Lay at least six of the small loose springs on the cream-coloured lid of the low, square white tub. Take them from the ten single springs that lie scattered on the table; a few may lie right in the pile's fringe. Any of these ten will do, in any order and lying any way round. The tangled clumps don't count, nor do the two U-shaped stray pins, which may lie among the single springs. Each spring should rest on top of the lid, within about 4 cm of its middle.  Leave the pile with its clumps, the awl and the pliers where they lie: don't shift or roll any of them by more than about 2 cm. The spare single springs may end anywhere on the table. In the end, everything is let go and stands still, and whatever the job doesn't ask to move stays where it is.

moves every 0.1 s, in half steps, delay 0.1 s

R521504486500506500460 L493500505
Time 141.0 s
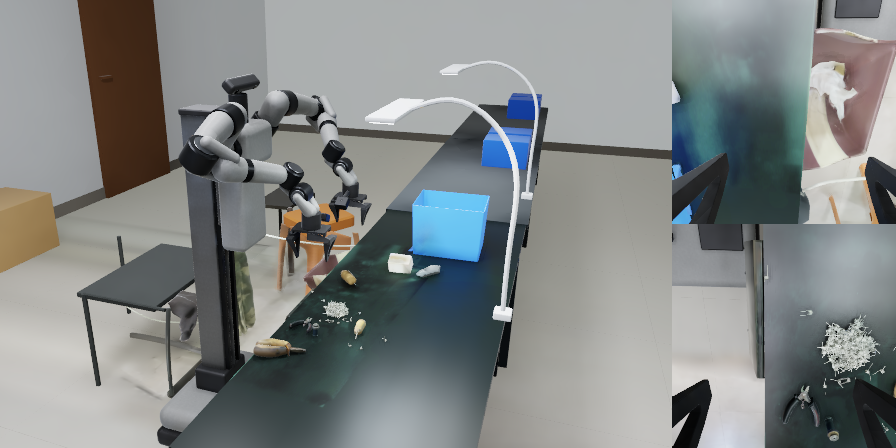C520 R482674650501600501595500469089e415588614 L512676733499600500406499534089e482588802

R545508471500512500460 L486498509
R557514464498514501460 L483498512
R555518469501514502470 L481500513
R556520473501512502486e544520505 L483500512e487468498
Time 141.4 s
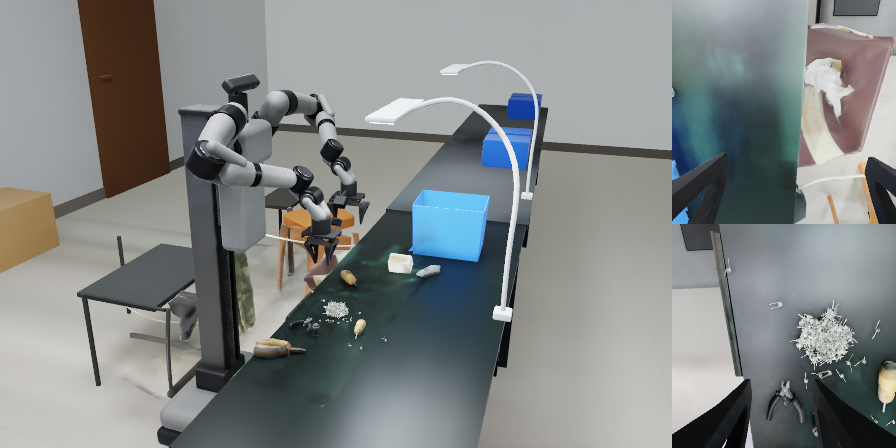C520 R493677644501600500592499460028e421591614 L510676735500600501406499534089e480586803

R557518469501514502500e545520507 L483498511e488466496
R560518472500512500500 L495490510
R562520471500512500500 L496490506
R554532474501512502500 L483498512
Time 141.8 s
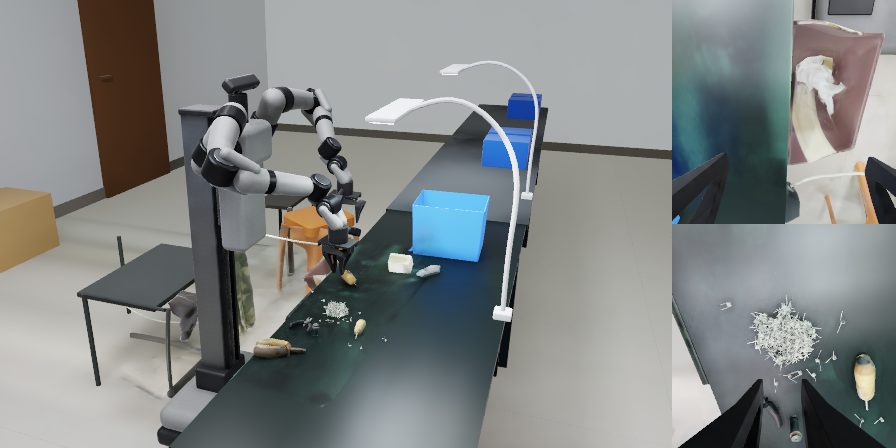C520 R504681636500600500587500450023e429597615 L506675738499600501406499533089e477581804

R554536474501512502500 L485498512e485474499
R549536478500510500500 L488496509e486472497
R539536486502508499500 L496492508
R525530493502506499500 L498494501
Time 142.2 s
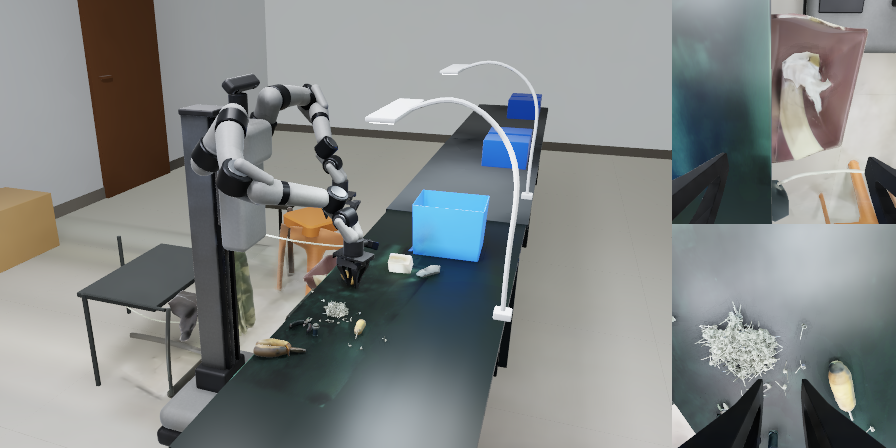C520 R513689630499600500582501443023e436604618 L504675740499600501406499533089e474578804

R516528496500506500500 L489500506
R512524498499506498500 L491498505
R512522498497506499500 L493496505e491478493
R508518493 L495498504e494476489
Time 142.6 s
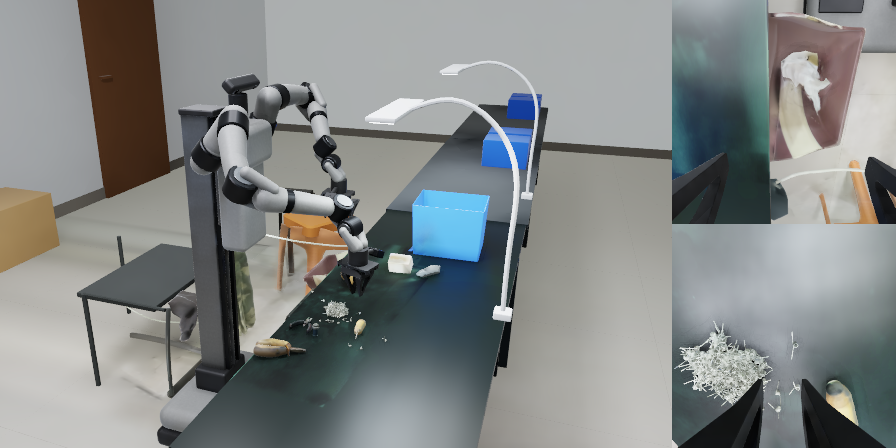C520 R515695631499600501580502440023e439608619 L500675742498600501406498533089e472576805

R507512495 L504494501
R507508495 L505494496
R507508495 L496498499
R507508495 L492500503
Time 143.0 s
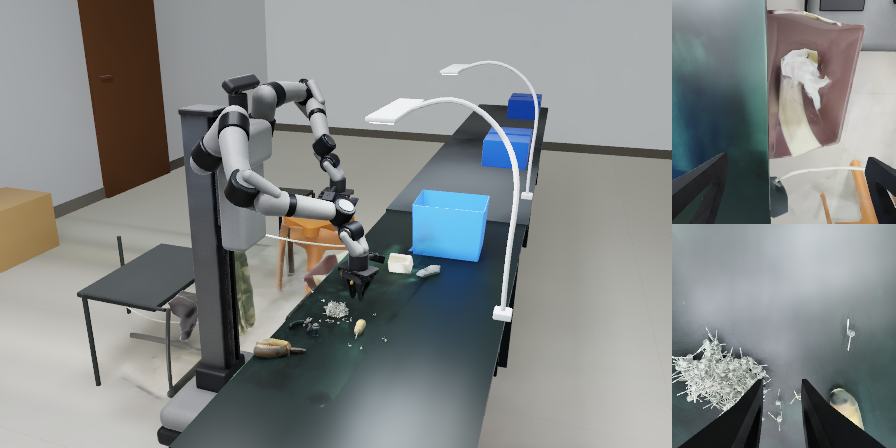C520 R515697630498600501579502439023e440611620 L501675743499600501406499533089e471573804

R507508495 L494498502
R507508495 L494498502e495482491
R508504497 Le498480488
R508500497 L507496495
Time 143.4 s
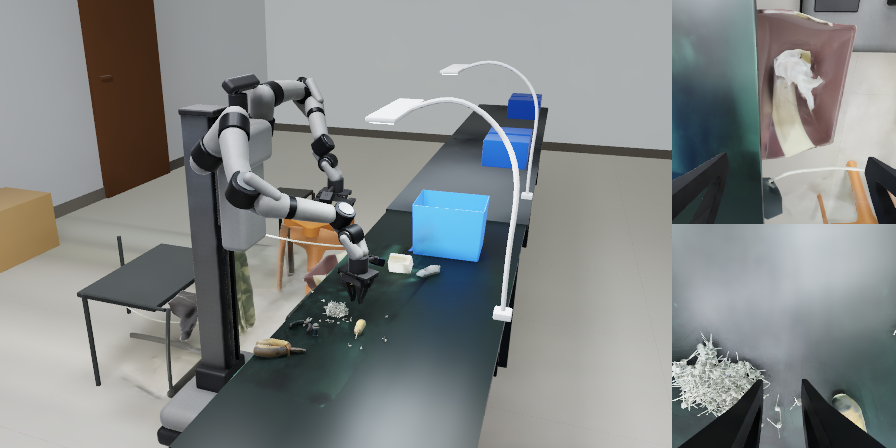C520 R515699630498600501579502438023e440612620 L499675744498600501405497533089e470572804

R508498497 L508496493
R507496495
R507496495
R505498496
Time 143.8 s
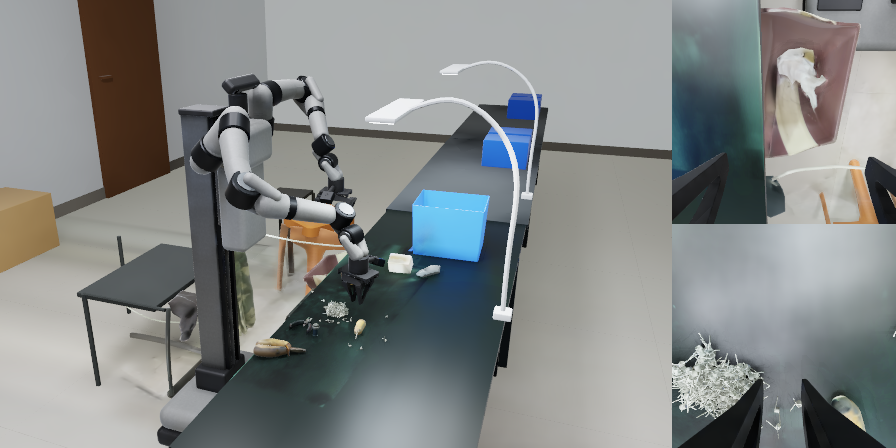C520 R515699630498600500579501439023e440612620 L500675744499600501406499533089e470571803

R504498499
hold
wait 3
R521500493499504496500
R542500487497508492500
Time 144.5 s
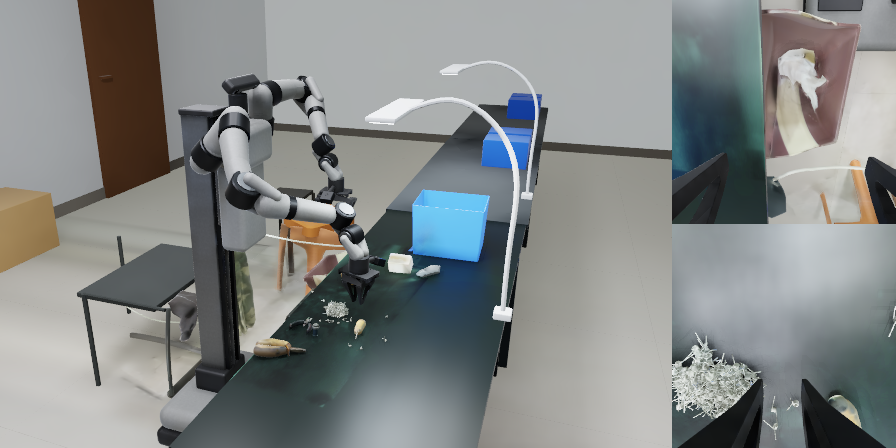C520 R517699629500600499578500438023e442613621 L500675743499600500406499534089e470571803

R556500484497508492500
R554504491500506494500
R533504499
R527502499499504496500
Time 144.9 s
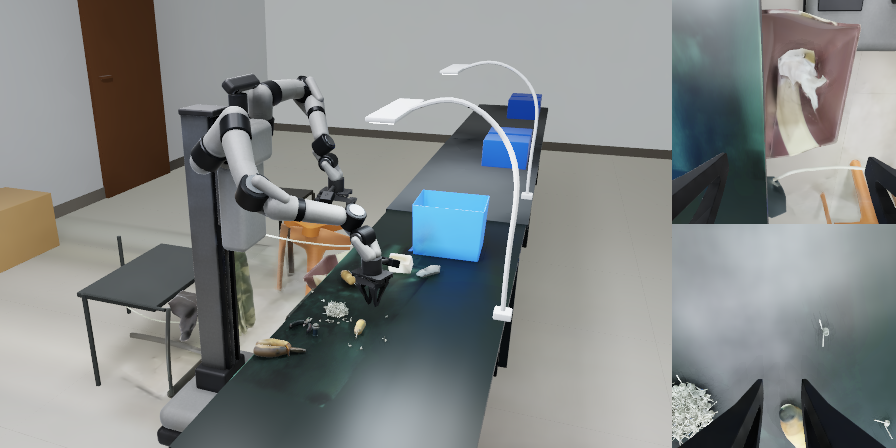C520 R528698626506600497575494434023e447615624 L500675743499600500406499534089e470571803

R530504494499506496500
R531502493499504496500
R526506497499502496500
R521508499499504496500
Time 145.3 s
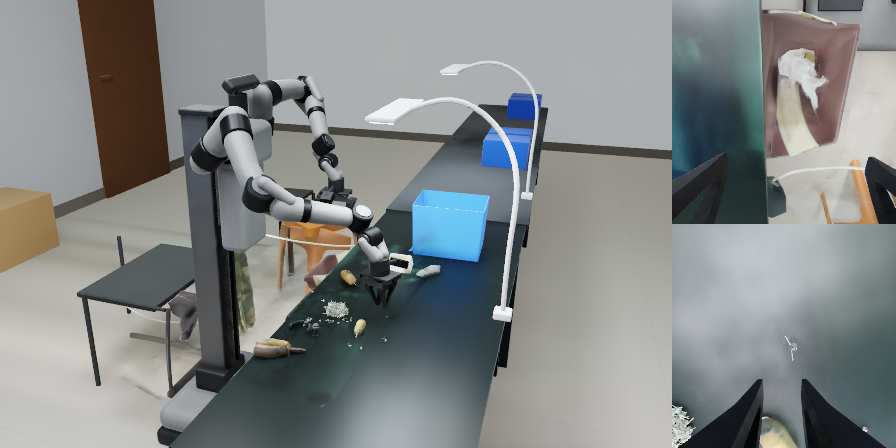C520 R534699624508600495573491432023e450616627 L500675743499600500406499534089e470571803

R516506498
R508508499
R503510501
R499512503
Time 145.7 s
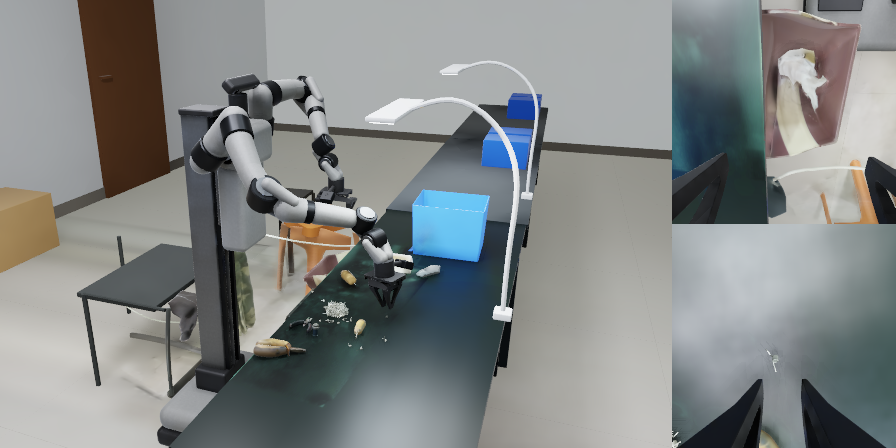C520 R536700623510599495572489431024e452618629 L500675743499600500406499534089e470571803

R497516503
R496516501
R496514501
R498512501
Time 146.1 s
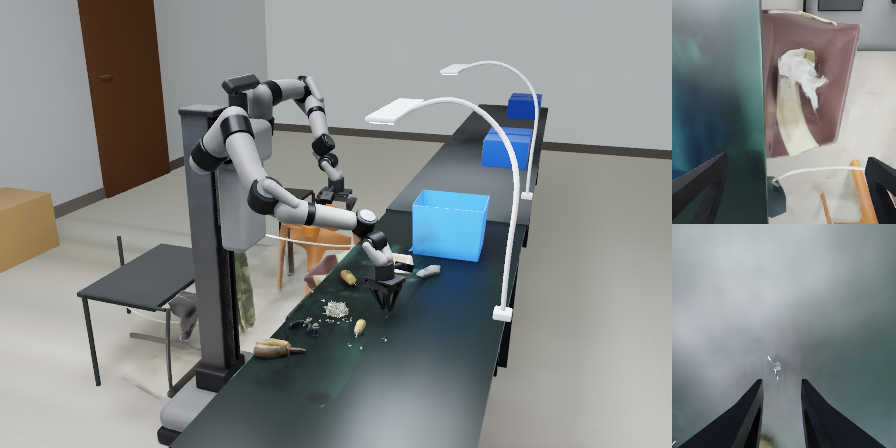C520 R536702624510599495572490431024e453619630 L500675743499600500406499534089e470571803

R498508501
R498504501
hold
hold
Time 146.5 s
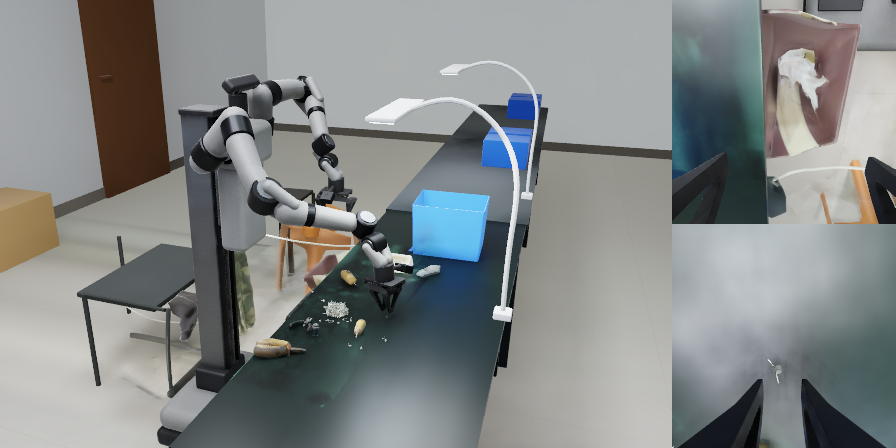C520 R536703624509599495572490431024e452619630 L500675743499600500406499534089e470571803

R496504501500488500500
R496504501498476501500
R493508498499484503500
R491510493
R494506496
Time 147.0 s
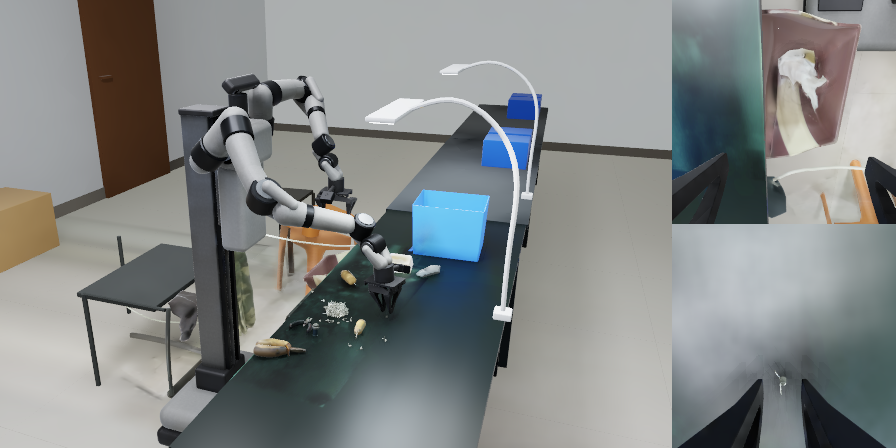C520 R537704625511599496579489439024e452619629 L500675743499600500406499534089e470571803

R495508498
R496510499
R495512498
R496510501
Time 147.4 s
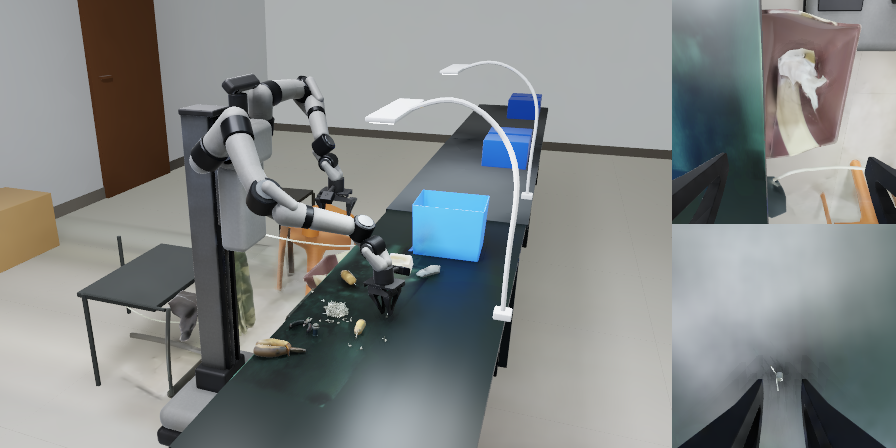C520 R536706623510599495578489439024e452619629 L500675743499600500406499534089e470571803

R499508503
R498506501
R498508501
R500508500
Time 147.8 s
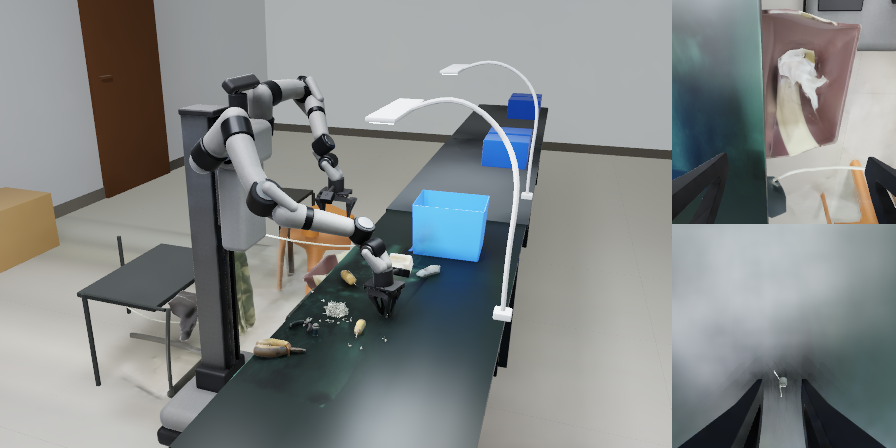C520 R536707624510599496578490439024e452620630 L500675743499600500406499534089e470571803

R500508500
R500508500
R498508501
R498508501
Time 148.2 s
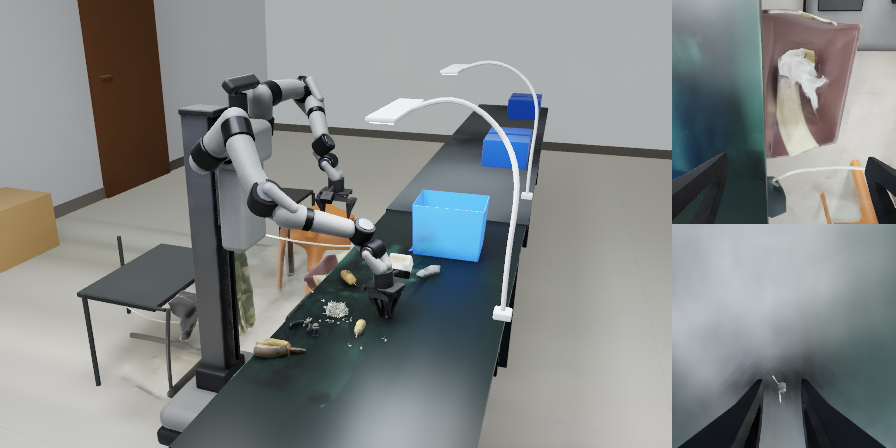C520 R536708624510599496578489439024e452621630 L500675743499600500406499534089e470571803

R500500500
hold
hold
hold
R498500501500500500477
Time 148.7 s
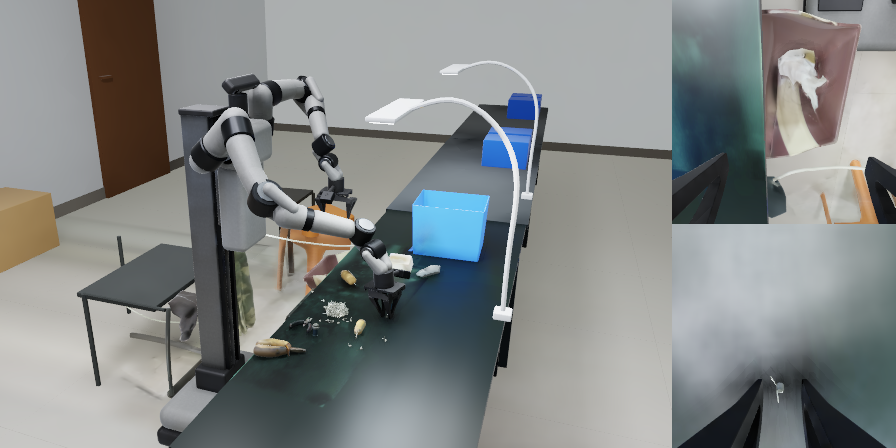C520 R536708623510599495578489439024e452621630 L500675743499600500406499534089e470571803

R500500500500500500477
R499500498500500500491
hold
hold
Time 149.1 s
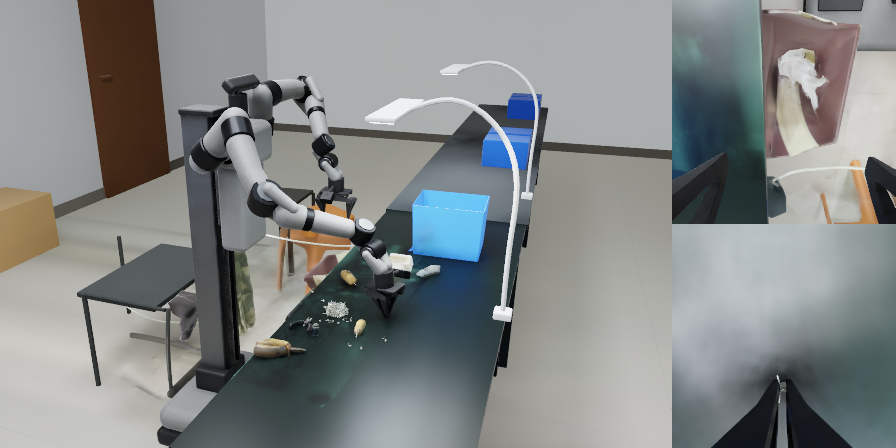C520 R536708624510599496578489439005e452620630 L500675743499600500406499534089e470571803

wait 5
R501476502
R501454502
R501436508500494500496
R502430510498488501496
R501446532499484503497
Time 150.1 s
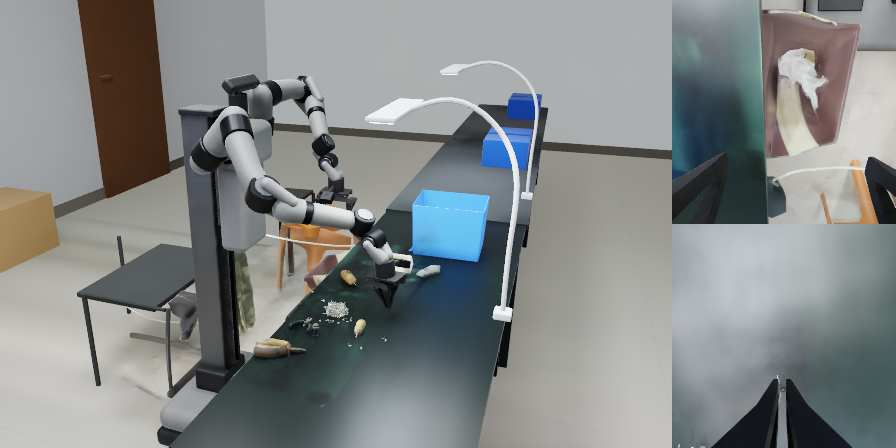C520 R537697626511599496582488444005e451616628 L500675743499600500406499534089e470571803

R505458549500484500497
R505474562500484500497
R504484564501484502497
R505492566499484503497
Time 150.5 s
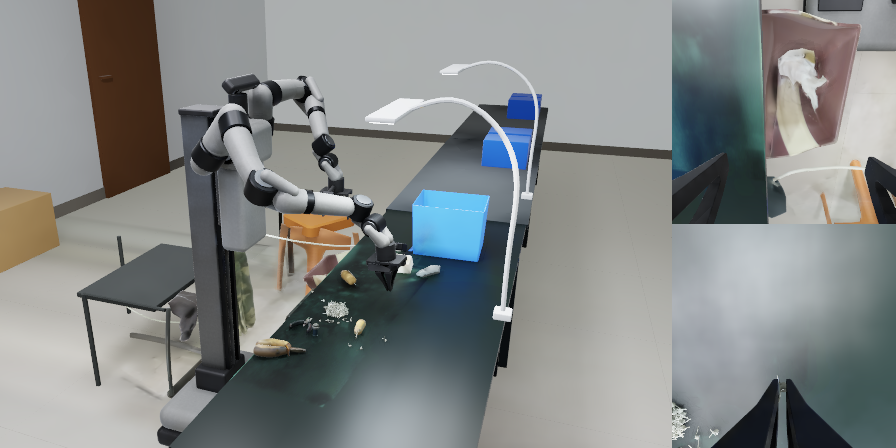C520 R538692636511599497588488455005e452612628 L500675743499600500406499534089e470571803

R511494577500482500497
R513494576500482500497
R511496571498482501497
R511496572498482501497
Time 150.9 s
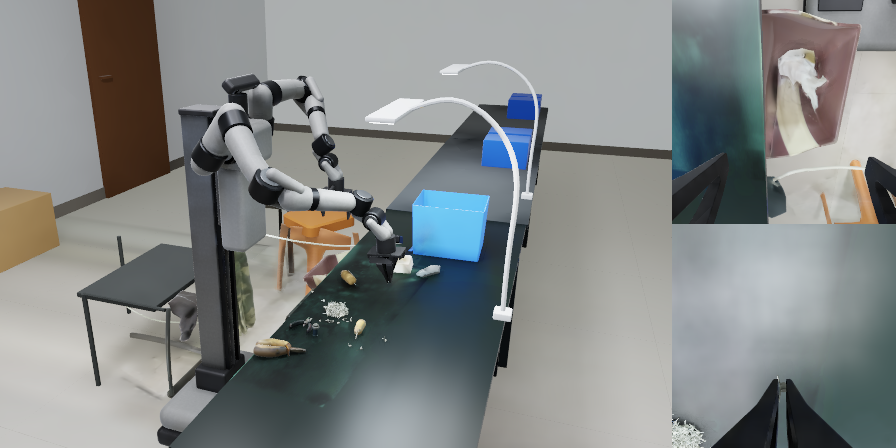C520 R540691651511599498594488466005e455612631 L500675743499600500406499534089e470571803

R513494576500482500497
R512494574500482500497
R511496571498482501497
R511498572498480501497
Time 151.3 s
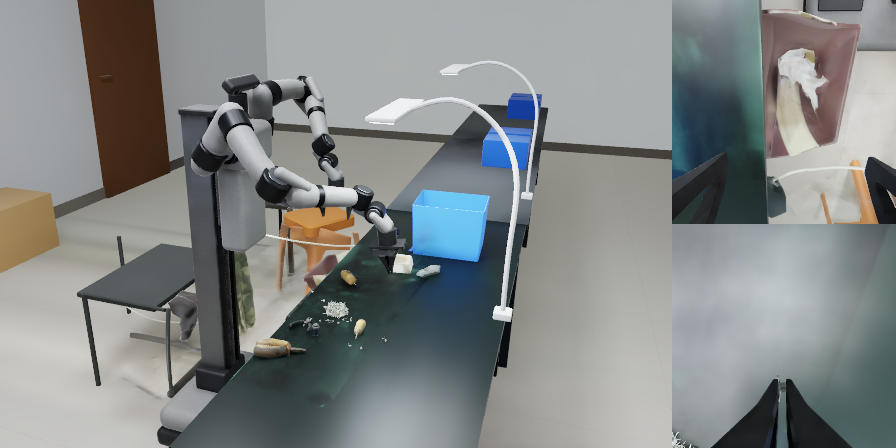C520 R542691666512599499597488479005e460612636 L500675743499600500406499534089e470571803

R511498572500480500497
R511496572500482500497
R511496571498482501497
R511498572498480501497
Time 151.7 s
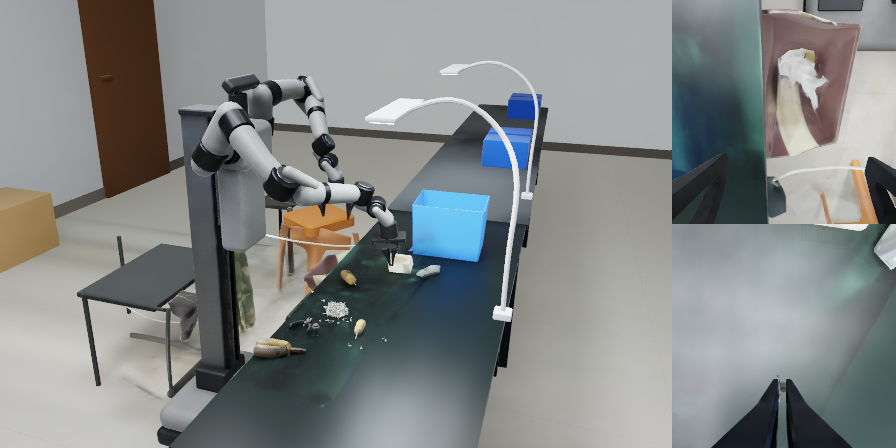C520 R544691680512599500599489492005e464613642 L500675743499600500406499534089e470571803

R511496572500480500497
R511498571500482500497
R511498571497482499497
R509498573498480501497
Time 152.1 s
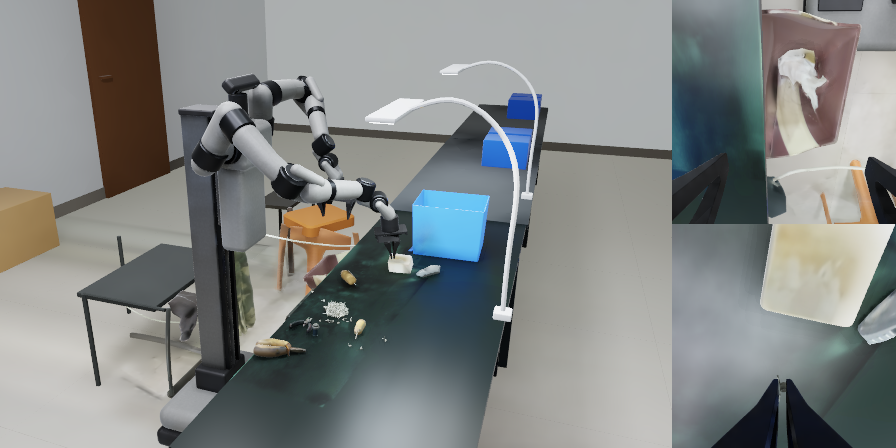C520 R546691694512599501599488505005e468614649 L500675743499600500406499534089e470571803

R508498576498480501497
R506496545498490501497
R504500539500490500497
R505504538498488501497
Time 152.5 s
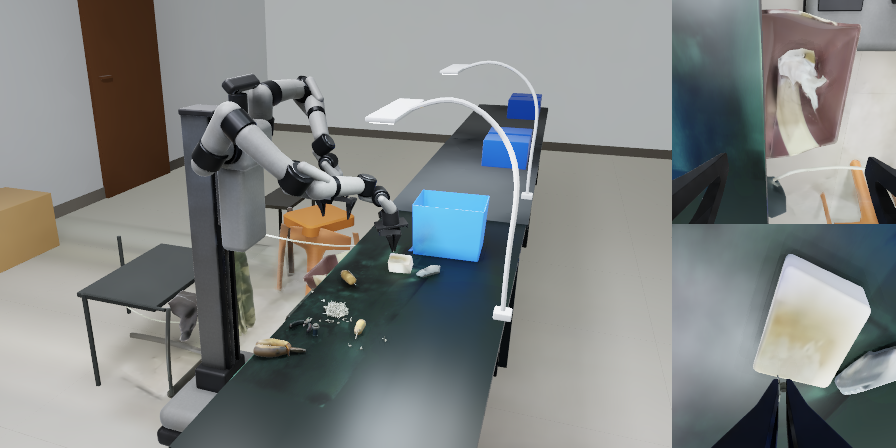C520 R548690706512599503598488515005e472614656 L500675743499600500406499534089e470571803

R504506535498490501497
R500512536500488500497
R501518525500488500497
R498522513498492501497
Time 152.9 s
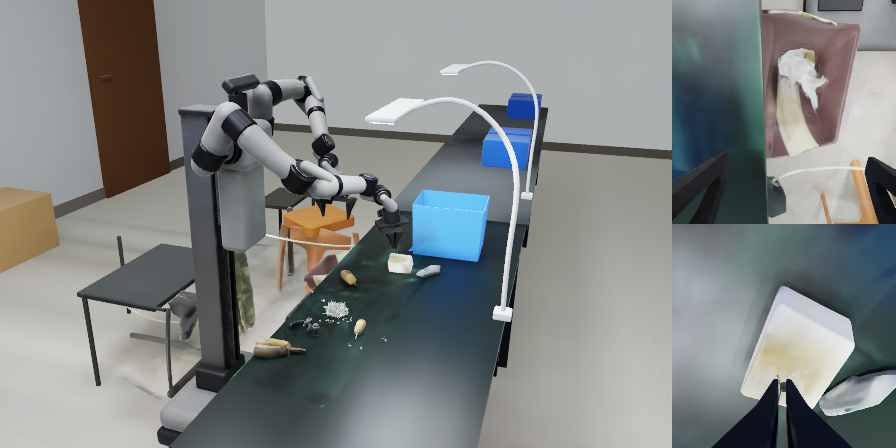C520 R549692711512599503597488523005e473614660 L500675743499600500406499534089e470571803

R501516508498494501497
R502512510
R502510506
R501512502
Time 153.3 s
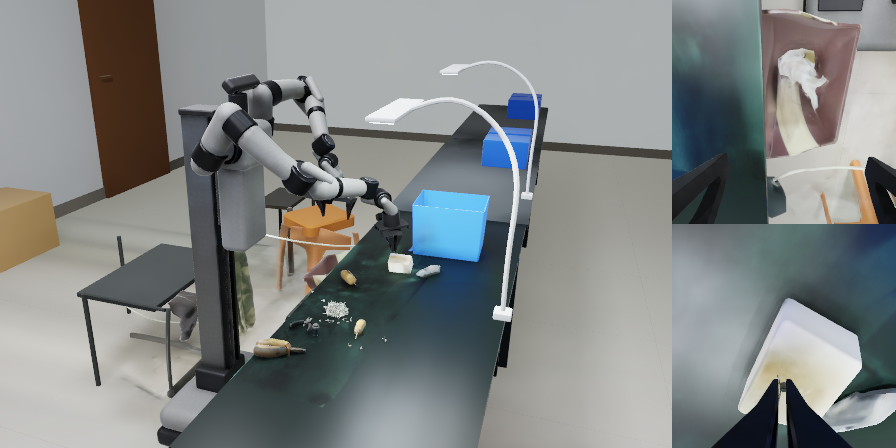C520 R549695712511599502596489526005e474616662 L500675743499600500406499534089e470571803

R503512501
R503512501
R501512504
R501506504
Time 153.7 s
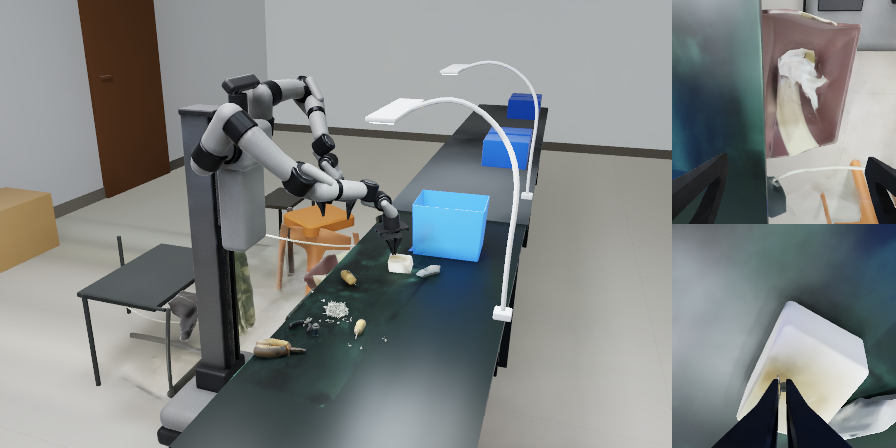C520 R549697712511599502596489526005e473617663 L500675743499600500406499534089e470571803

hold
hold
hold
R506500494
R512500487
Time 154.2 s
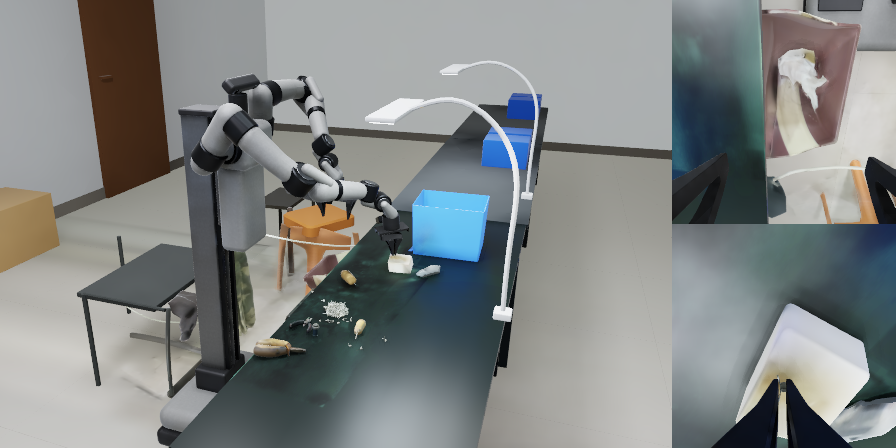C520 R549697712511599502596489526005e473617663 L500675743499600500406499534089e470571803

R510500488500502500514
R506498494500502500511
R503498501502500499508
hold
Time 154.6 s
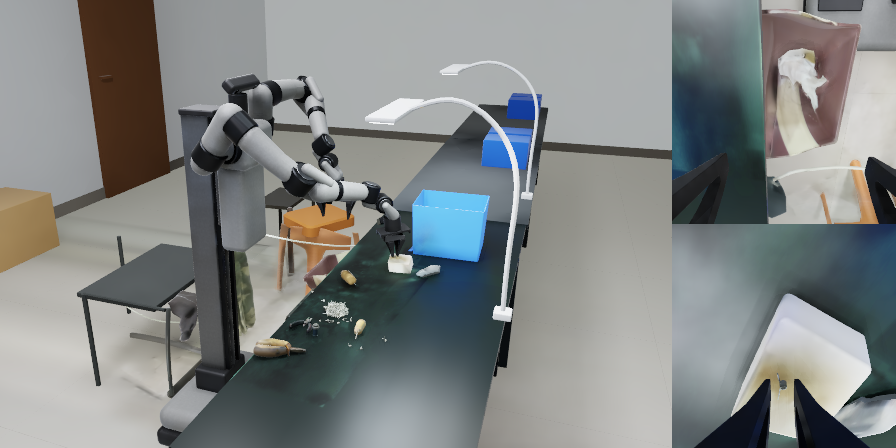C520 R550698711511599502596489526014e474617663 L500675743499600500406499534089e470571803

hold
hold
R499476496500504500500
R496454495
R487458469501512502500
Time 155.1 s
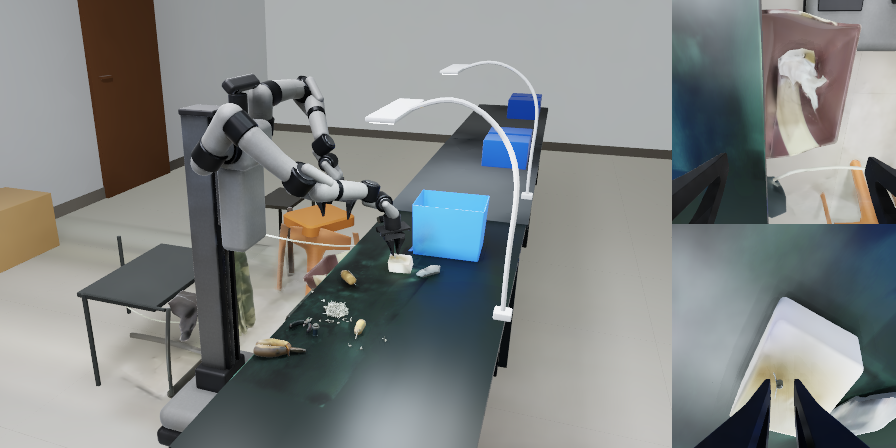C520 R550693712512599503596487526014e473616661 L500675743499600500406499534089e470571803

R477478436499520503500
R469498415498522505510
R468504418498522505510
R469502426499522504506
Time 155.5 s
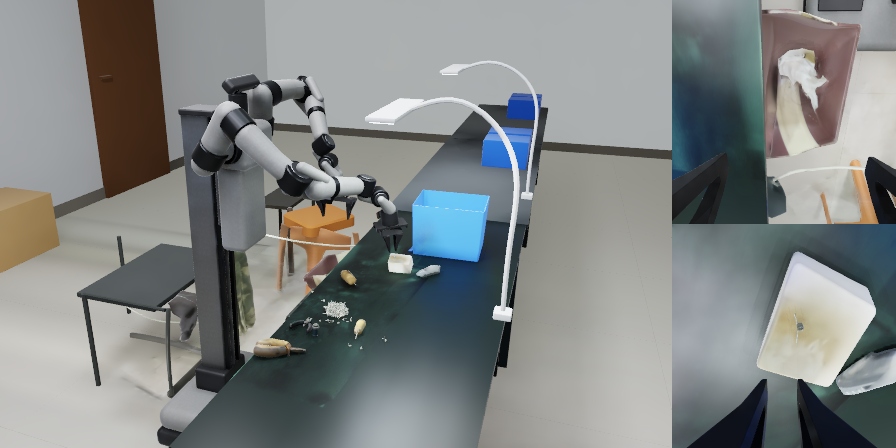C520 R545690700511599502599489513023e470613651 L500675743499600500406499534089e470571803

R470500430499520504500
R471502425499520504500
R471500425499522503500
R472500427501522502500
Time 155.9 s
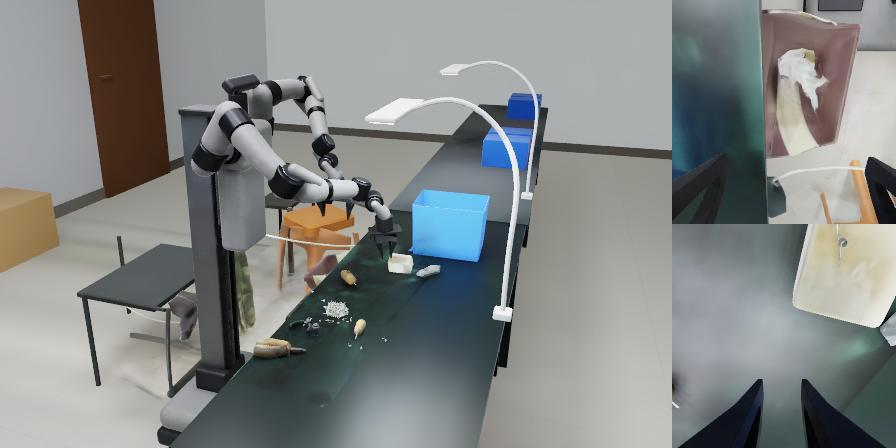C520 R539691687509600501600491500023e464612642 L500675743499600500406499534089e470571803

R470500430501520502500
R472500427501522502500
R469502426499522504500
R468502429501522504500
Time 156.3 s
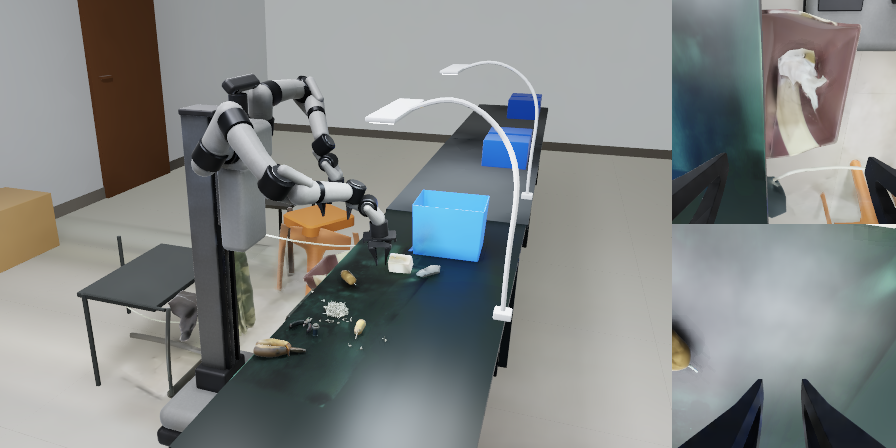C520 R534690673508600500599492487023e458611634 L500675743499600500406499534089e470571803

R467502431501522504500
R466502429501522504500
R468502429501522504500
R468502431499522504500
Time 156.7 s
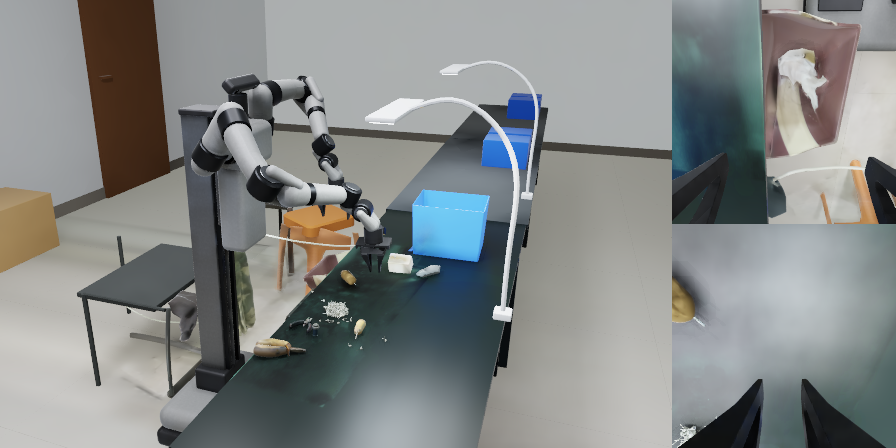C520 R529690660507600500596494473023e452609628 L500675743499600500406499534089e470571803

R467504431499522504500
R467502433501520504500
R467502431501520504500
R466502429501522504500
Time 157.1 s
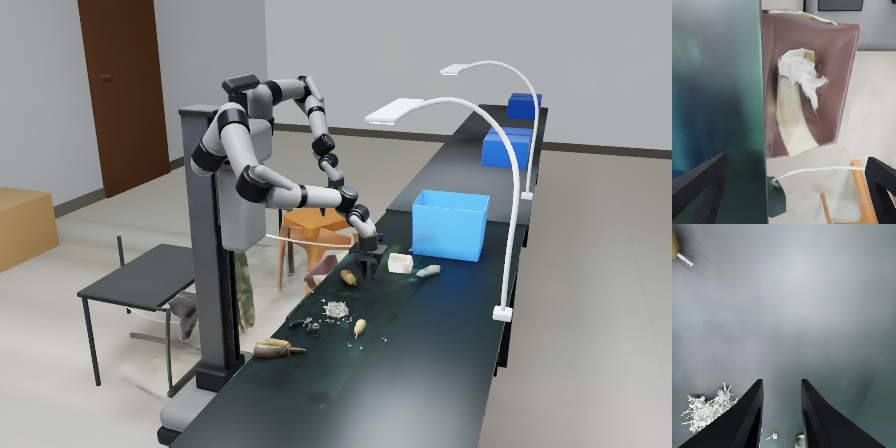C520 R523690647505600499592495461023e445608623 L500675743499600500406499534089e470571803

R465502434501522504500
R465504432501522504500
R465504432501522504500
R465504432499522504500
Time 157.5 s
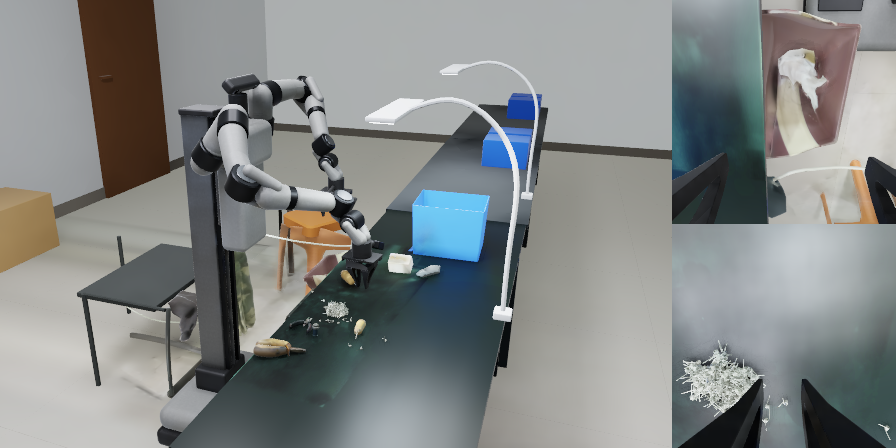C520 R518691633503600500585497448023e439607619 L500675743499600500406499534089e470571803

R465504434501520504500
R468514441501520504500
R473520448501518502500
R478522470501514504500
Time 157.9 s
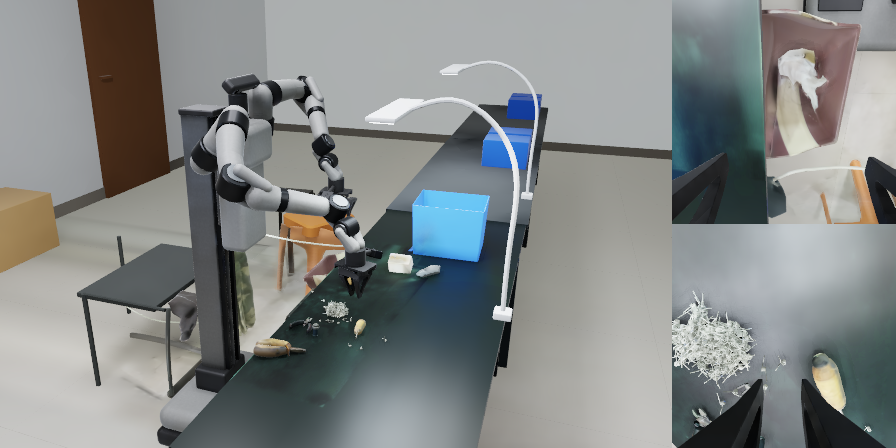C520 R513692622502600500578498438023e434606617 L500675743499600500406499534089e470571803

R485524482501512504500
R492524490501512502500
R491524493501512502500
R494522500503508503500
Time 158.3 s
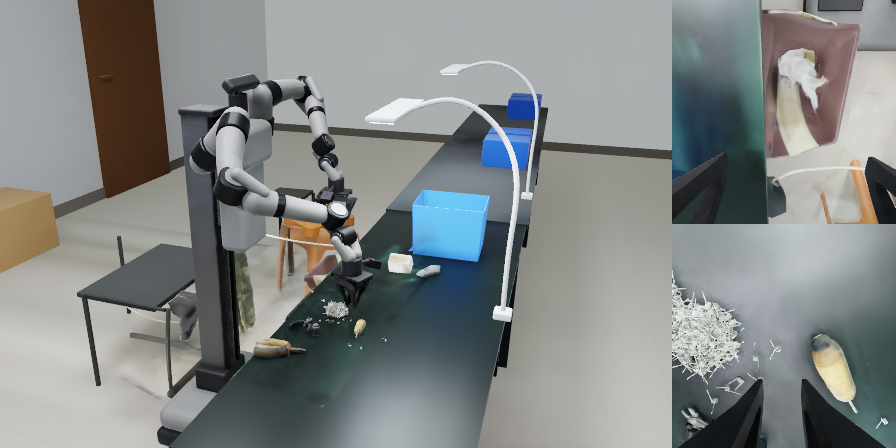C520 R510697618501600499574499432023e434609617 L500675743499600500406499534089e470571803

R496516501
R498512501
R499512503
R499514503
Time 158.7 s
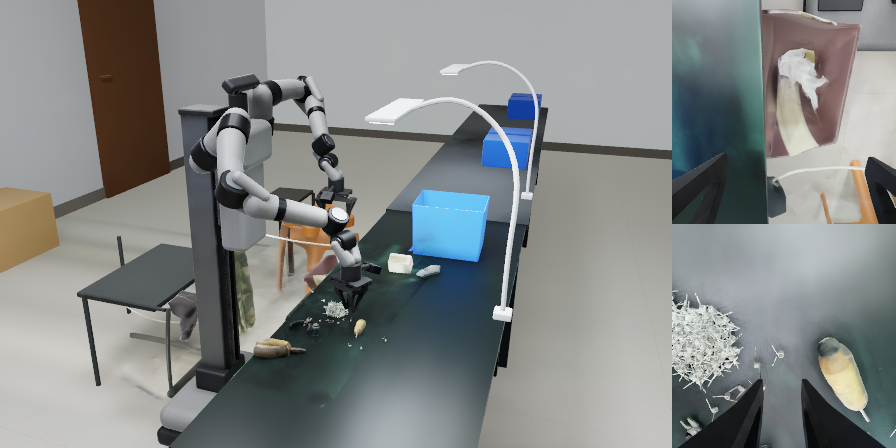C520 R510699618500600500572500431023e434611617 L500675743499600500406499534089e470571803

R501512502
R501512502
R501506502
hold
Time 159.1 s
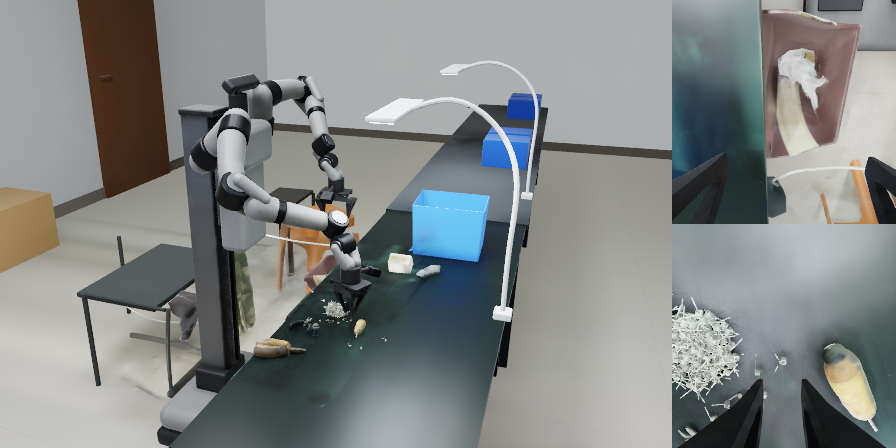C520 R509702618499600500572501430023e434612617 L500675743499600500406499534089e470571803

hold
hold
R503508503500500500495
R504514505500500500495
R501518504
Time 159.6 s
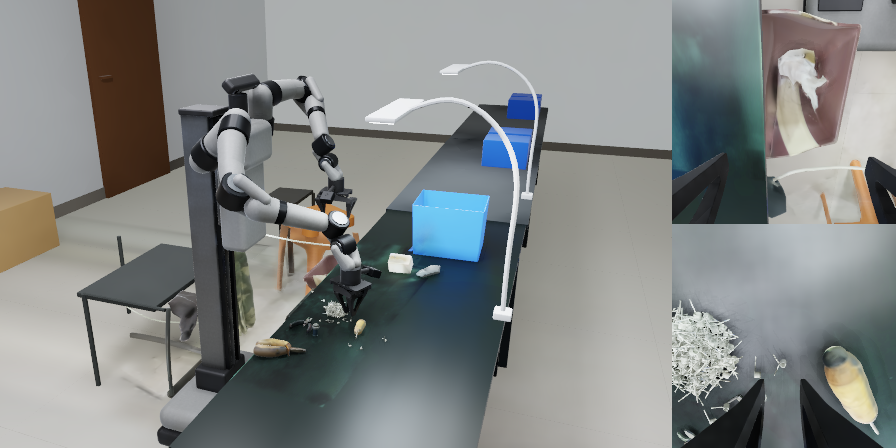C520 R510703618499600500572501430019e435613618 L500675743499600500406499534089e470571803

R500518500
R501514497
R502512499
R503510501
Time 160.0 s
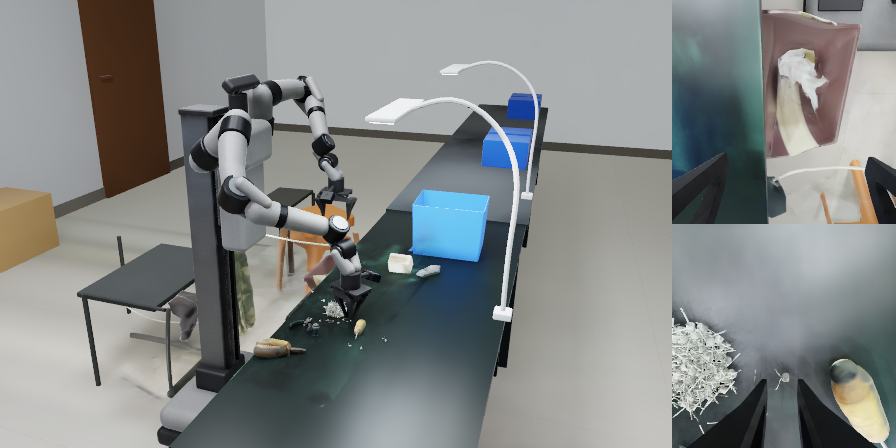C520 R510706619499600501572501430019e435615618 L500675743499600500406499534089e470571803

R502510499
R499510498
R501510497
R502506499499500498482
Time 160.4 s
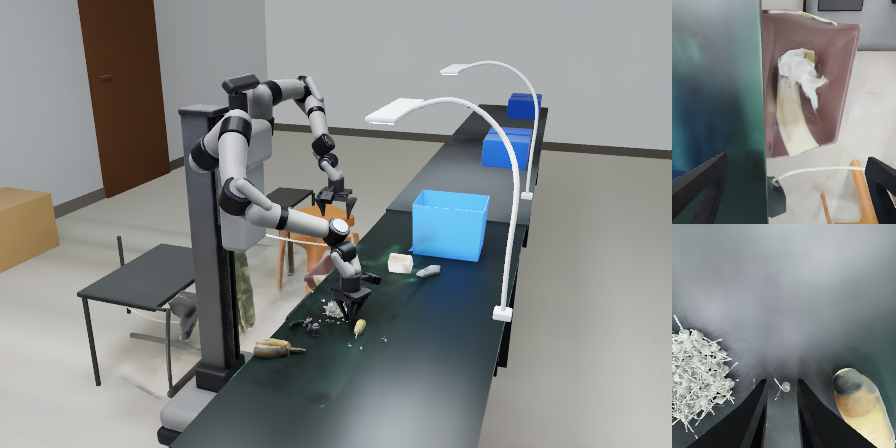C520 R510708619499600501572501430019e436616619 L500675743499600500406499534089e470571803

R502502499499500498482
R498502501500500500494
R498502501500500500494
R498502501500500500494
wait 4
R499478503
R499454503
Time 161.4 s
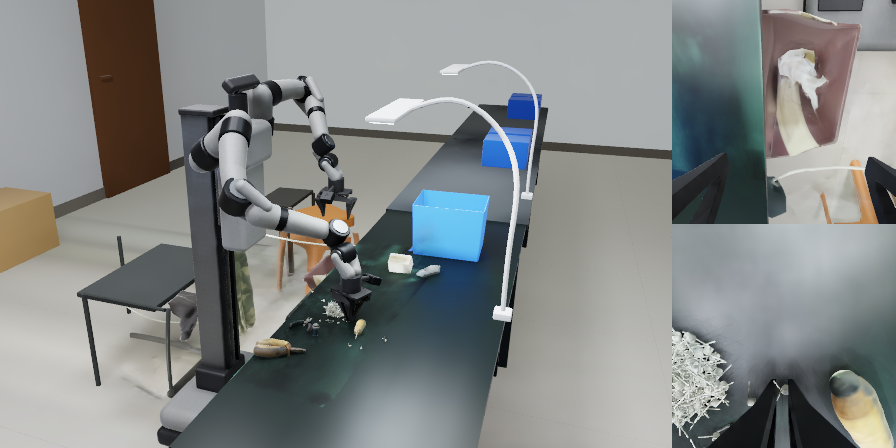C520 R511707619501600501572500431007e435614618 L500675743499600500406499534089e470571803

R502434506500492500494
R505428507497486499494
R515440529497484499494
R520454544499484498494
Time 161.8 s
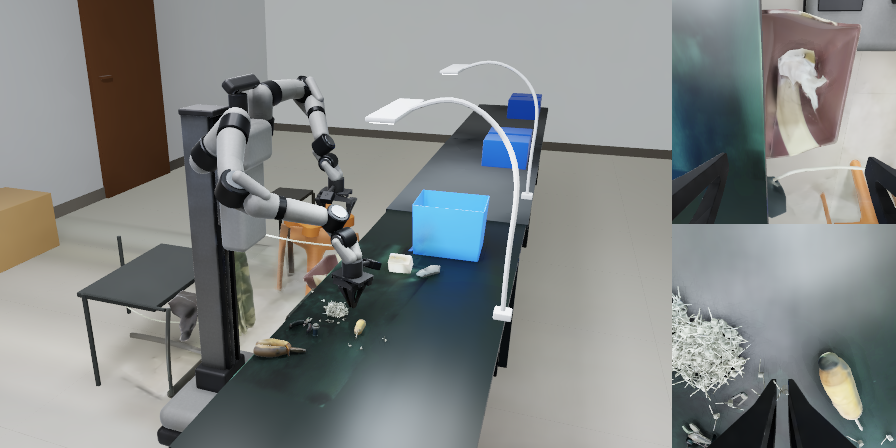C520 R512695622502600500578498437007e435609617 L500675743499600500406499534089e470571803

R524470553499482498494
R529478562499482498494
R529488568499482498494
R530490566499482498494
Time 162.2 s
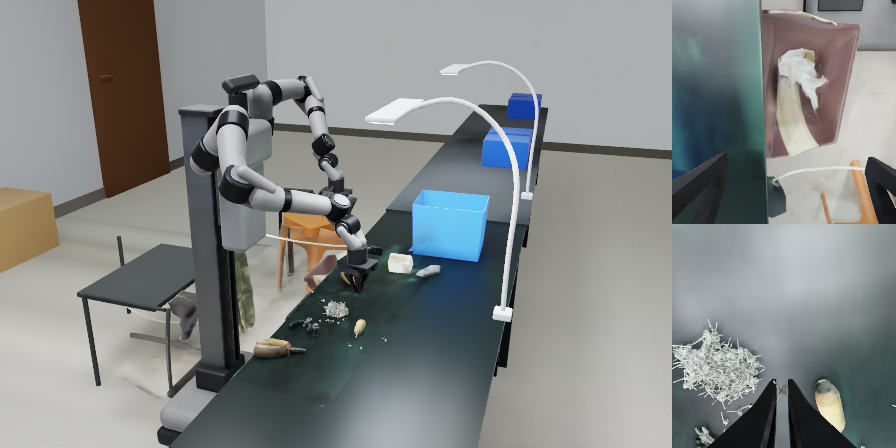C520 R517692634505600500585496447007e438607619 L500675743499600500406499534089e470571803

R530494566497482499494
R530494566497482499494
R529494564499482498494
R530494559499484498494
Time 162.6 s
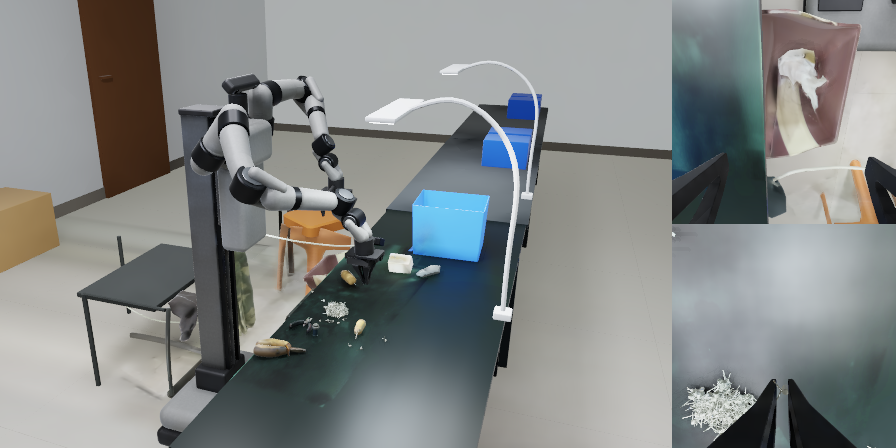C520 R523691648507600500591494459007e445609623 L500675743499600500406499534089e470571803

R530496559497484499494
R530496566497480499494
R531494568499480496494
R530494566499482496494
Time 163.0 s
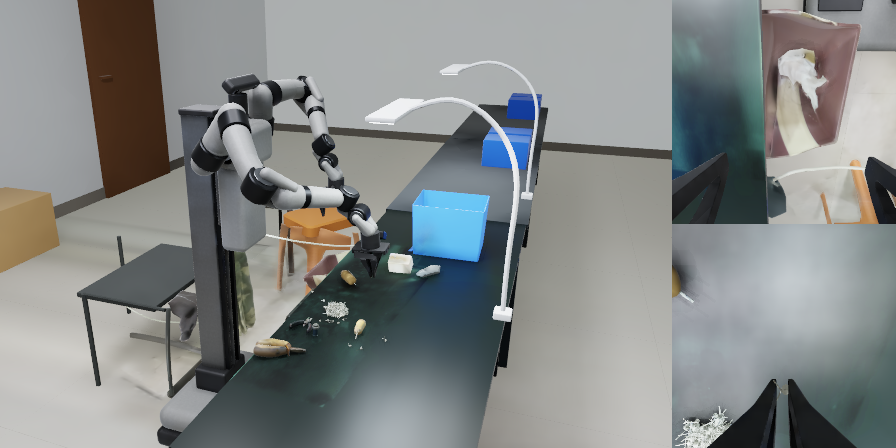C520 R529691660510600500595491471007e451611628 L500675743499600500406499534089e470571803

R529496564497482499494
R529496564497480499494
R532494565499480496494
R529494564499482496494
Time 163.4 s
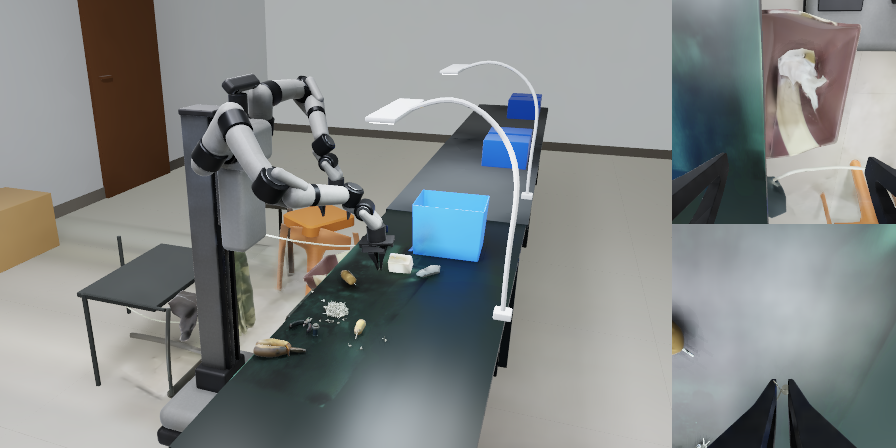C520 R536691673513599501598488483007e458612634 L500675743499600500406499534089e470571803

R528496564497482499494
R528496566497480499494
R530494566497480499494
R528496564497482499494
